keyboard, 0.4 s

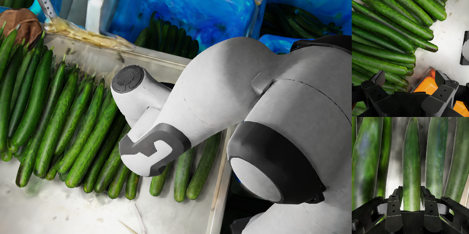R -26 1075 302, 20 97 -16, 93 -24 -27, 31. L -390 808 284, -1 100 -1, 22 -1 -98, 85. Camera 1440, 0 94 34, 100 0 0

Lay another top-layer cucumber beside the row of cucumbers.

R> d1 f7 x31
